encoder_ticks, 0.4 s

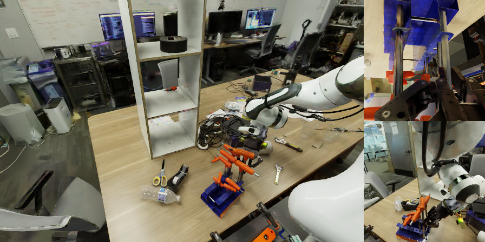R joints -67 43 37 -114 -3 105 -144, 380 -133 149, -41 63 -66, -87 -49 7, 11. Camera 28 368 832, 73 -36 -59, -44 -90 0
1281,2540,2474,748,2019,3241,410,11

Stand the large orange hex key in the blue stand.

1281,2556,2466,739,2006,3272,411,0
